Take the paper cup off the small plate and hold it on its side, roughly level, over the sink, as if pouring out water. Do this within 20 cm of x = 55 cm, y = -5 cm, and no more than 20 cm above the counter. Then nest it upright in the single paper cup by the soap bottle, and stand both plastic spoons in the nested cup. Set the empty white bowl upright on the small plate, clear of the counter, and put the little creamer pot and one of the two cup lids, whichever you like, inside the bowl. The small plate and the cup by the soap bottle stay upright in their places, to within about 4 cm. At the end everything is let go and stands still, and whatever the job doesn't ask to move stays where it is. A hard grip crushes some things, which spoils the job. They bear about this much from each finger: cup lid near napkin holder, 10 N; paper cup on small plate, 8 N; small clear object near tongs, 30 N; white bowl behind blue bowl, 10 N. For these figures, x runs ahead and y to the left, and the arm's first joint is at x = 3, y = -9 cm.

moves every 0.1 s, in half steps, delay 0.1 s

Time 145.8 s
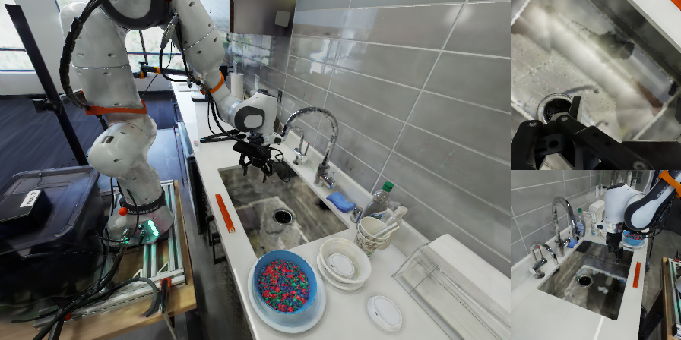C535 R506636427495599490411500545089e432493390

R449492570507492498500
R444492576507492498500
R453492566507494498500
R452492568507492498500
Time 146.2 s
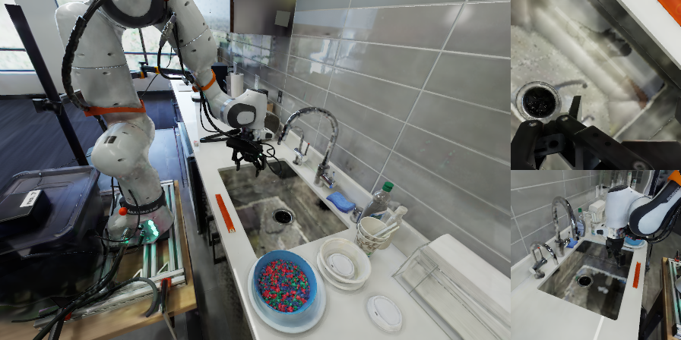C535 R498637436495599491409499540089e429493392

R449494570508492497500
R444494579508492497500
R452494568507494498500
R451494569507494498500
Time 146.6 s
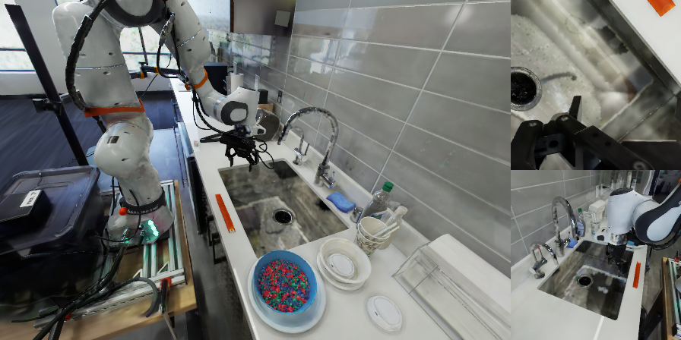C535 R491637445496600492406499535089e427493393

R449494573510492498500
R444494579510492498500
R452494568510494498500
R449496570510494498500
